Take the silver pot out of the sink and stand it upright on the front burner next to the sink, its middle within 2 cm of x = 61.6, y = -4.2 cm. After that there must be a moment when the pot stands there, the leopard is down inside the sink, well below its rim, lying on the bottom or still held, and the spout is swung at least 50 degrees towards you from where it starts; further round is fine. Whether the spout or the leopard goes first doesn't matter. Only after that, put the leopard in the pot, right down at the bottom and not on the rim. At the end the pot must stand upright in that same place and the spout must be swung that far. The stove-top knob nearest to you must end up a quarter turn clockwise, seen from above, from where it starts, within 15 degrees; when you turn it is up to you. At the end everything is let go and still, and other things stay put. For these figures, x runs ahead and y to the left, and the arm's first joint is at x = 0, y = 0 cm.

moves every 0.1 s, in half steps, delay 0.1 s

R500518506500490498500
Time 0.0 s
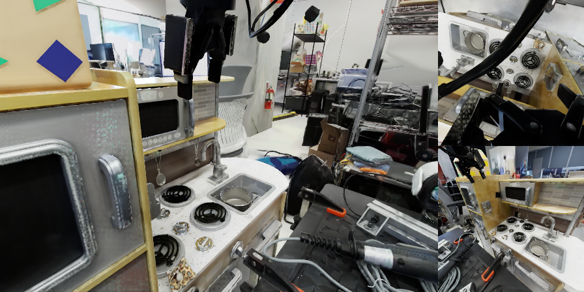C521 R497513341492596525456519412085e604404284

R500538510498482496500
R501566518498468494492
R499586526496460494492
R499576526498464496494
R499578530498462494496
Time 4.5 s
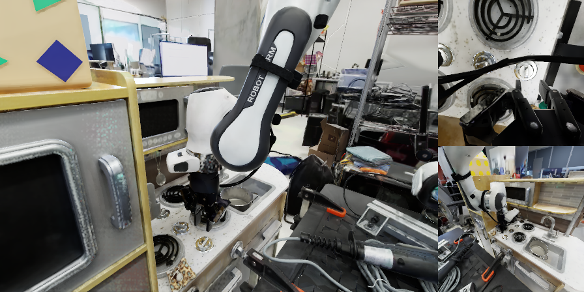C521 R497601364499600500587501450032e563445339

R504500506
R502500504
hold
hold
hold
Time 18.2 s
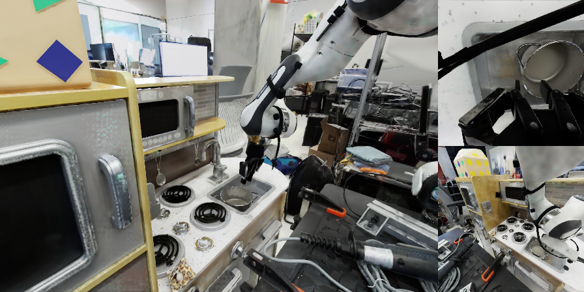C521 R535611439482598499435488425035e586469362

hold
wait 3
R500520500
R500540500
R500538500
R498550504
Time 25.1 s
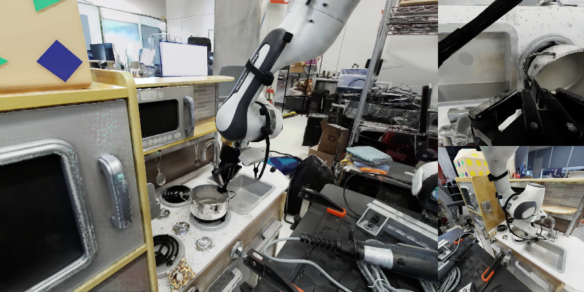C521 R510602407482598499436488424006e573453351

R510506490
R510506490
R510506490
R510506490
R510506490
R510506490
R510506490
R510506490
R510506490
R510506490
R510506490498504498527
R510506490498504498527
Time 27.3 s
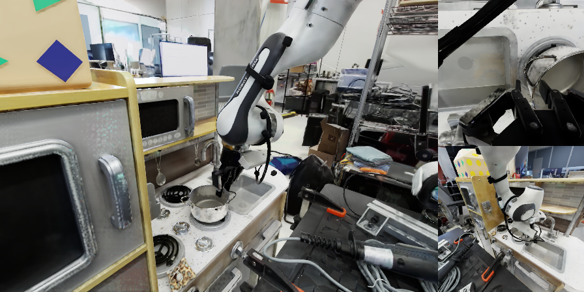C521 R510604406483598499434488426033e572454351

R504498496
R502474498
R500448502
R494428512510508506500
R491416518518516509500
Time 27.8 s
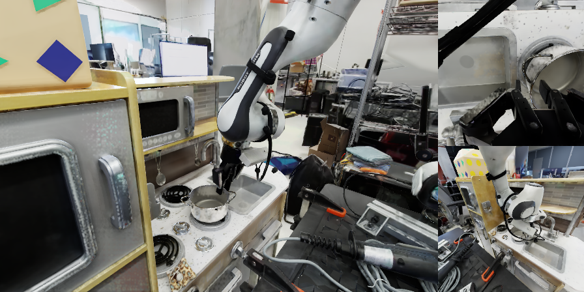C521 R510600406482598500434488426033e573451350

R487426530529522515509
R483442539533526517509
R482468547537530517513
R478488553537532517505
R474502559539532517510
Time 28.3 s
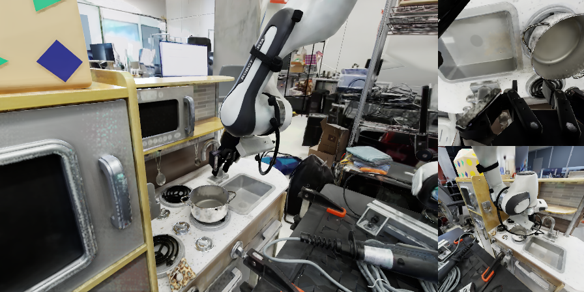C521 R507587414474594522424495435045e571445344

R468514567539532517506
R464524573539532517511
R461530581541532519506
R457532588541532519510
R455534592543530519505
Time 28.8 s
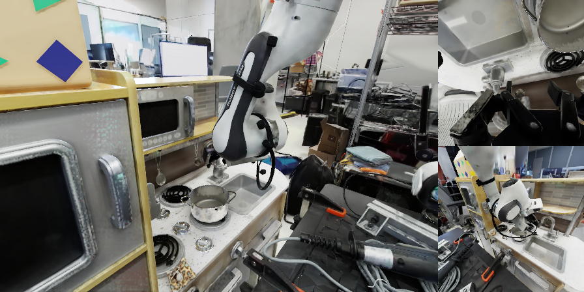C521 R503585424472582549412499452059e558452338

R453536596534522513505
R449538598526512509500
R451536598518504507500
R457532596514502506500
R472532573510500504500
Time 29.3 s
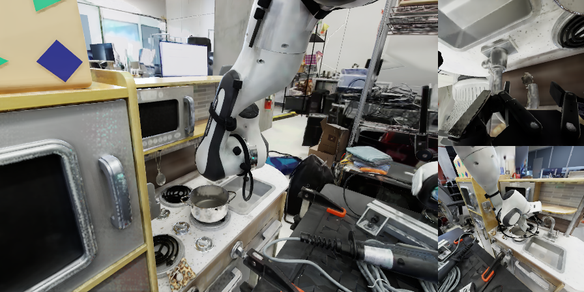C521 R497586438473571566407500463065e548467335

R482534547
R499536528
R515534520
R528530509496500496500
R536528499492498496500
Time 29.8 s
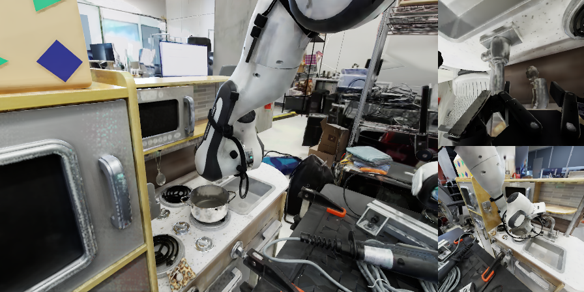C521 R496587444473568568407500463065e548473337

R546526486490498494500
R561524480486498494500
R573520479486500492500
R583516481484500493500e537454527
R572514492488502492500
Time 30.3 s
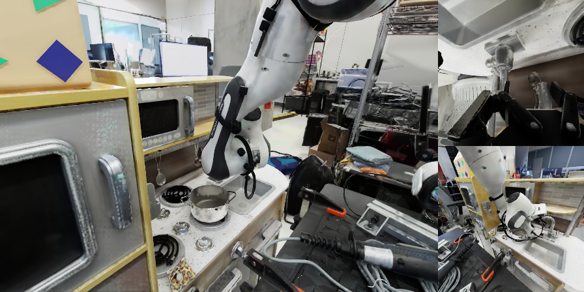C521 R500588441473571565408499462065e551469339

R574514499490502492500
R570512506490502492500
R558512502490500494500
R538510499490500496500
R526510495490498496500
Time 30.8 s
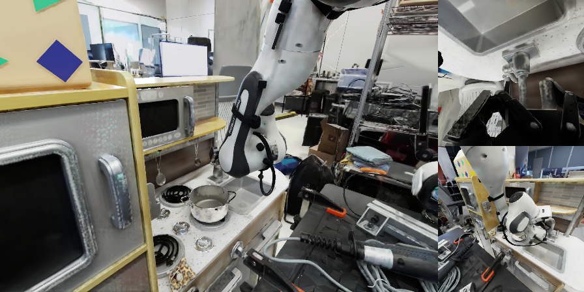C521 R511589442476574562407500463065e555465342

R516510491490498496500
R514512492490496496500
R518514491488496496500
R520516493488498496500
R520516495488498496500
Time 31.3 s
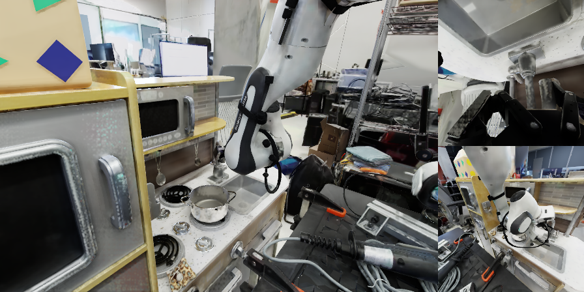C521 R515588442476575561407500464065e557462343

R512514496490498496500
R506514494492496496500
R502514492492496496500
R500516492492496496500
R500516492492496498500
R500516492492496498500
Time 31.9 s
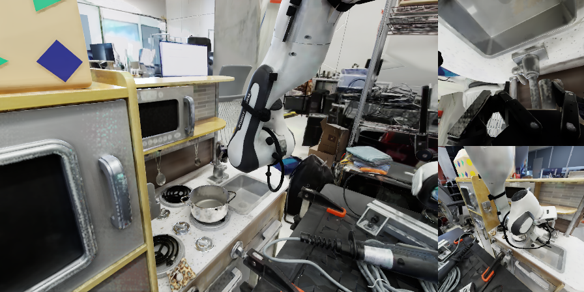C521 R517588442477577560407500464065e559461344

R500512496494496498500
R502506500
hold
hold
hold
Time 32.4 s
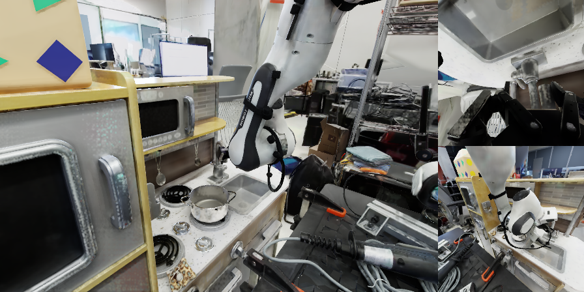C521 R517590441477579557407499463065e560461345

hold
hold
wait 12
R516498487496502498500
R529494471492502496500
R536486445488496492500
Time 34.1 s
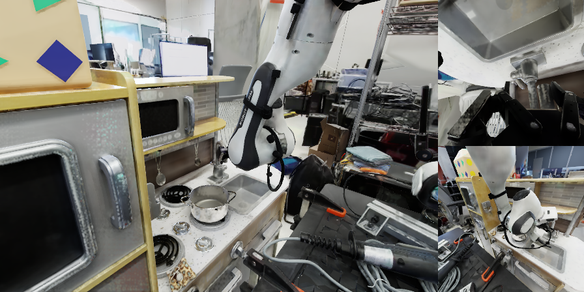C521 R517590441477579557407500462065e561460345

R537474419484490491500
R519464399482478489500
R498456386482470489500
R490454390484468489500
R484456386486464488500
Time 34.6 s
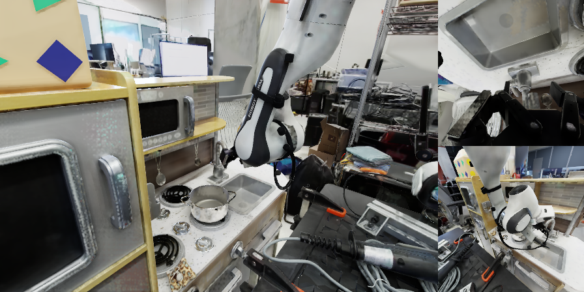C521 R519588430477584549411502454065e564452344

R484462384486462488500
R491472406488470492500
R495476412492466492500
R495482414494458492500
R493486408496452492500
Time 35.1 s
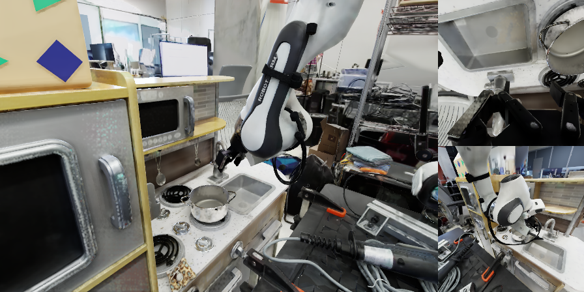C521 R514584415472588538424504435065e568443341

R491488404496448492500
R489490404496446492500
R487490402496446492500
R487490404498446492500
R487490404498446492500
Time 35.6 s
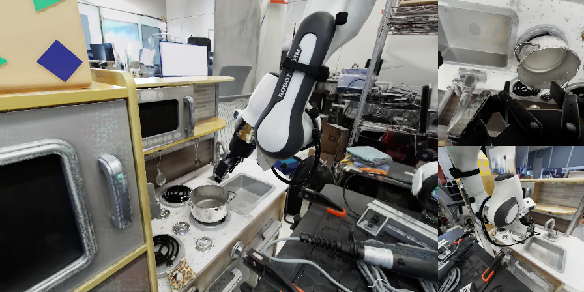C521 R509585399465590526450505414065e574440343

R485490402498446490500
R485490402498446490500
R485490404498446492500
R487490406498446492500
R489490408498446492500
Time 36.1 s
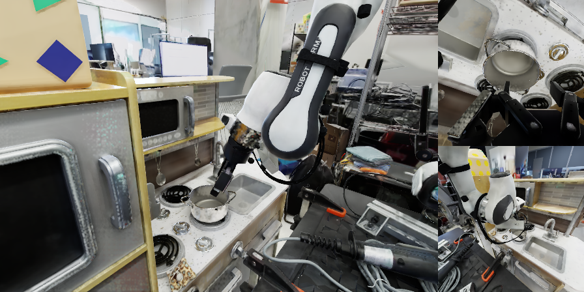C521 R504585383463592512483506402065e579438345

R489492408498446492500
R487494408500446492496
R483498409500446494500
R481506409498446494495
R479512409498448494500
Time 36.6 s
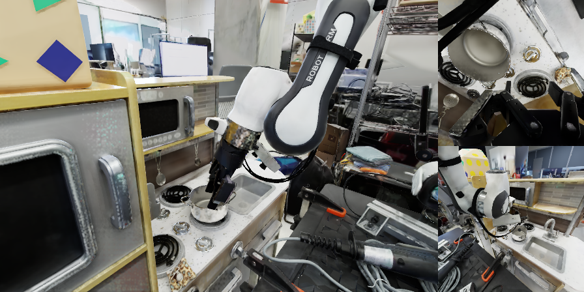C521 R500585368467594499518505402061e584438347

R475520411496448494500
R471526415496450496500
R474522437496462498500
R472524449498468500500
R475524457498472500500
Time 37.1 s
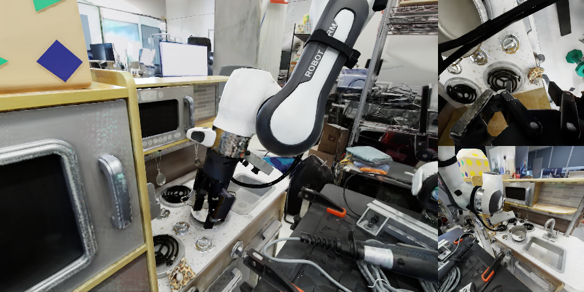C521 R496588353474596488548502412060e585441349

R477524459498474500500
R477522461498476500500
R479516469498482500500
R481514473498486500500
R481514477500488500500
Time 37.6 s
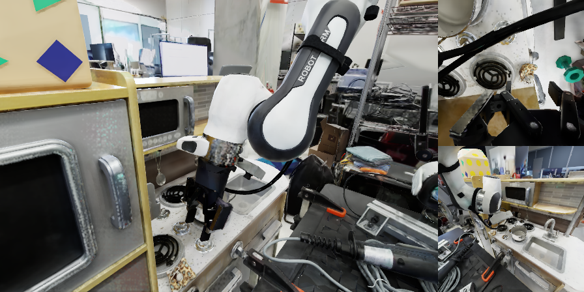C521 R494591347477596483560500420060e583444351

R483514477500488500500
R483514475500488500500
R483514475500488500500
R483512475500488500500
R485510480500492500500
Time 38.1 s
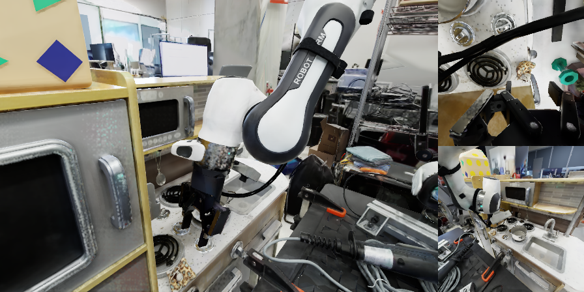C521 R493592344479596482566500425060e582446352

R487508484
R490506488
R492506490
R492506490
R492506492
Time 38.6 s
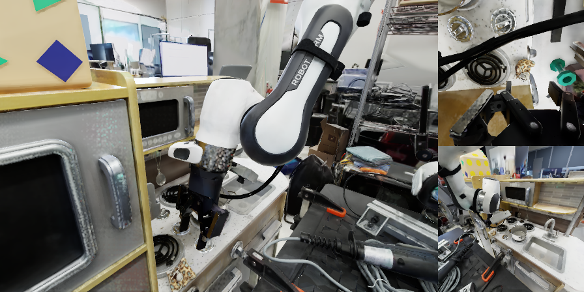C521 R492593342480596481568500427060e582447352

R494504494
R496502498
hold
hold
hold
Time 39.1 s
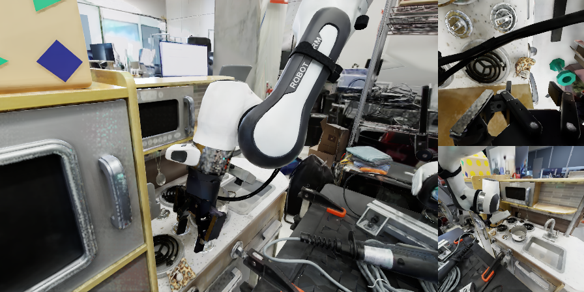C521 R491593341480596481569500427060e581448352

hold
hold
R498522496
R496544492
R488566486
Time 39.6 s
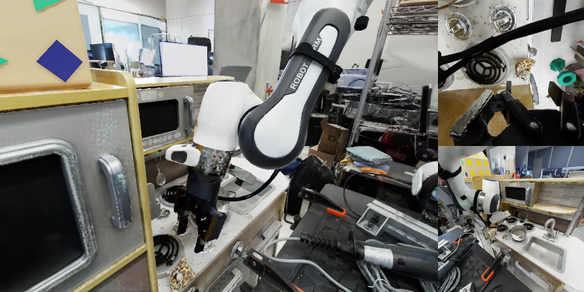C521 R491594342480596481568500427060e580449352

R479578481
R477562483
R476556487
R478548491498500506500
R480534497500502506500
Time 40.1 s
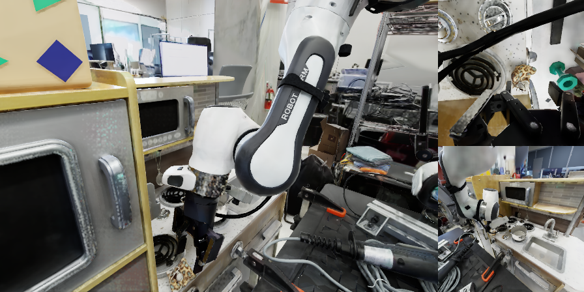C521 R490606339482597481568498427060e573456352

R482532497500502506500
R484530495500502506500
R484528495
R486522494
R486520494
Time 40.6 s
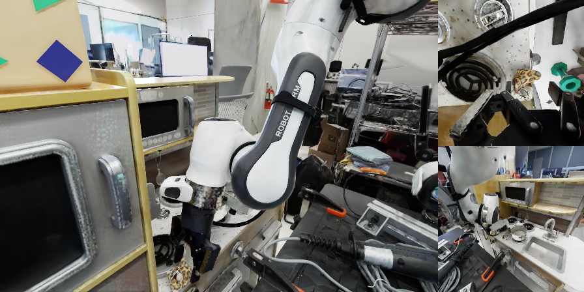C521 R489612338482597481568499427060e569460352

R486518494
R488520494
R488520494
R488518494
R490512496
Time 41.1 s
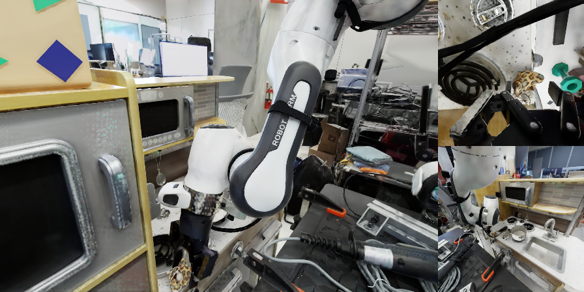C521 R488615337482597482568499427060e567463351

R490508498
R492504498
R492502498
R492500498
R494500496
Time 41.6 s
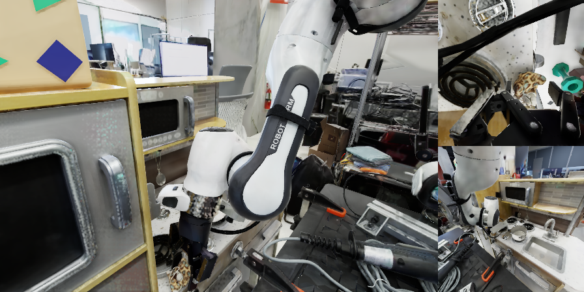C521 R488616337482597482568499427060e566464351

R496502496
R498502496
hold
hold
hold
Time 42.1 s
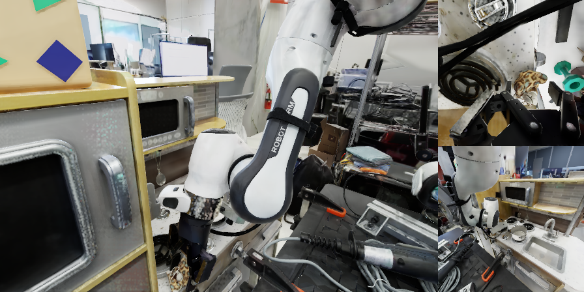C521 R487616337480596481568500427060e566465351

hold
hold
R496498504500500500486
R492498508500500500486
R492498508500500500460
R494498506500500500460
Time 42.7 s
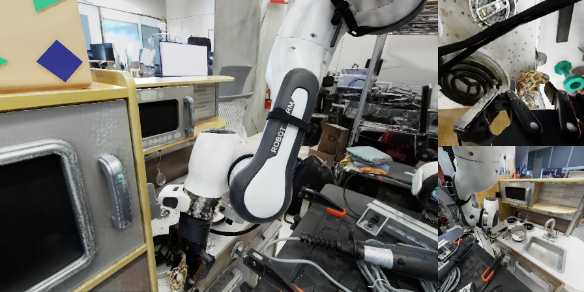C521 R486616337479596482568500426047e566465351

R498498502498498498460
R498500500498498498461
R500500500498498498470
R500500498498498498471
R502500498498498498471
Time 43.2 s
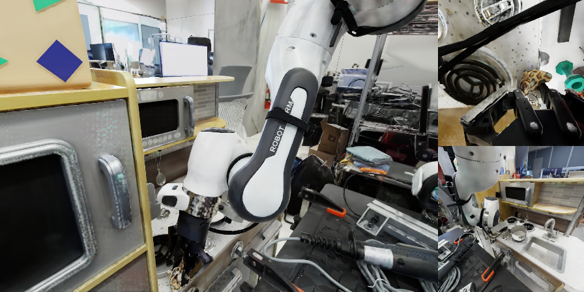C521 R486616338479596482568501426029e566465351

R502500500498498498471
hold
hold
hold
hold
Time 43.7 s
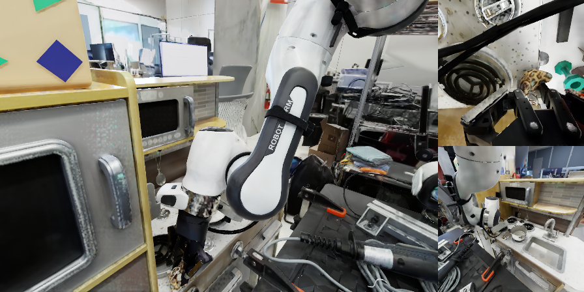C521 R486616338480596481568500427028e567466352

hold
hold
hold
hold
hold
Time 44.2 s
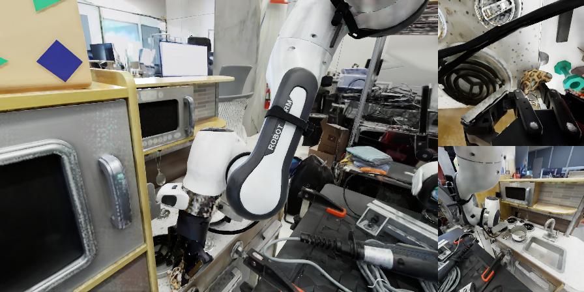C521 R486616338480596481568500427028e567466352

hold
R502482504
R504462510
R511436522500502500490
R519414533502504498490
R534390549504510498490
R544374557504514496490
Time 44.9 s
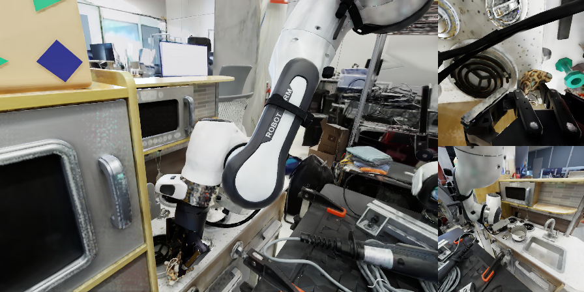C521 R484610341478595480567500426028e571462353

R556374568506518494490
R565380578506522494490
R569410584506526494490
R569438584506530494490
R565460578506532494490
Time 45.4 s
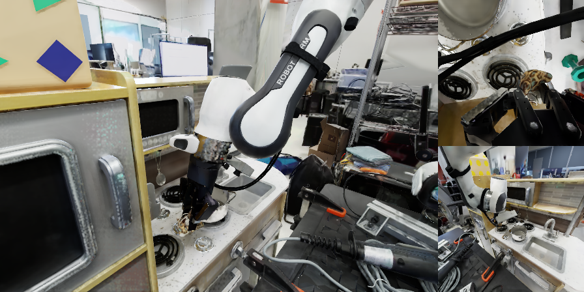C521 R490591356476596485556501417028e583448353

R559474576506534494490
R555482578506536494490
R553484584506538496490
R538484563506530498490
R532484569506530500490
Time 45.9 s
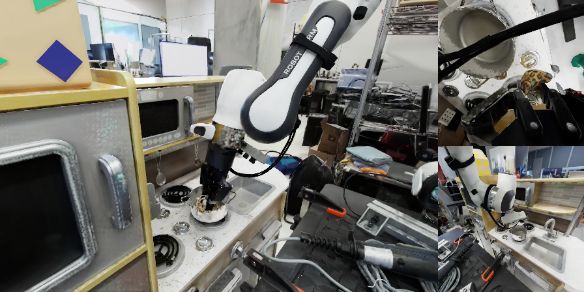C521 R499589371478597490540500408028e588444353

R531484575508532500490
R533484589508536500490
R524484571508530500490
R527484573508530502490
R529484577508534502490
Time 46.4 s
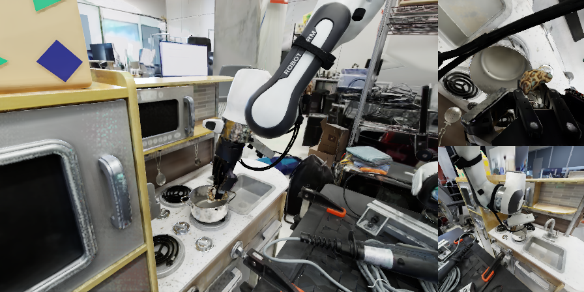C521 R506589383478598495526501403028e590443353

R533484589508538502490
R526484571508530502490
R527484575508530500490
R527484579508532500490
R531484589508536500490
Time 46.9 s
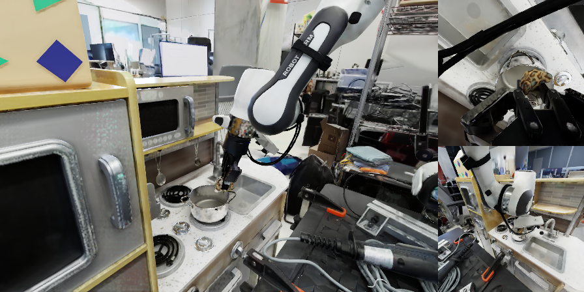C521 R511589396479598501510503401028e591444353

R524486569506528500490
R524494571506532500490
R527502575506536500490
R531508581508538500490
R531526583508538500490
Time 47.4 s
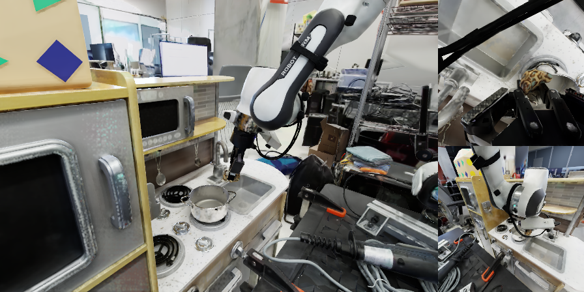C521 R518588409480598506492505400027e591444354

R527542581508538500490
R519550575508534502490
R512566566508532502490
R510578558508532502490
R510588554508532502490
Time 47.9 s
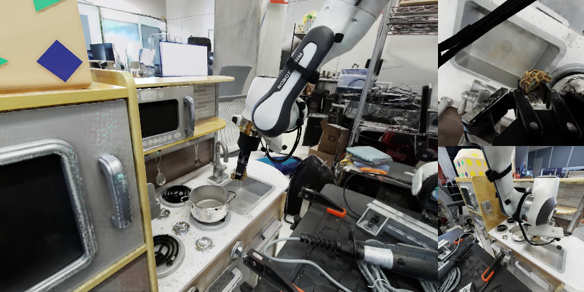C521 R525596421485598511474507404027e589450356

R501566542508524504490e471564517
R499568540508522504490
R499572540508522504490
R503582542510522502490
R499564534510516502490
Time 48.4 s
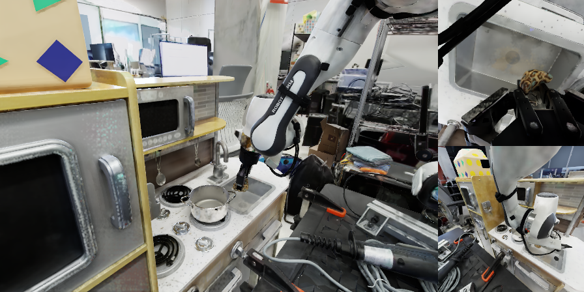C521 R528610426487598514461508408027e584462359

R493564528508512502490
R489560522508508504490
R489554522508506504490
R491550522508506504490
R491544520508506504490
